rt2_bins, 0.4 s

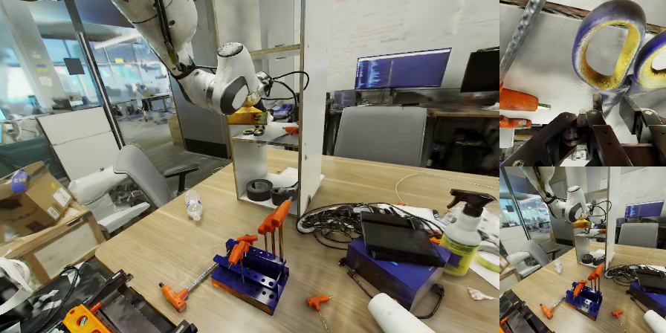R 818 92 356, 64 18 -75, -27 96 0, 20. Camera 134 -344 553, 73 54 -42, 56 -82 -8

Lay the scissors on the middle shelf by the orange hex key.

0 146 133 121 128 128 128 255
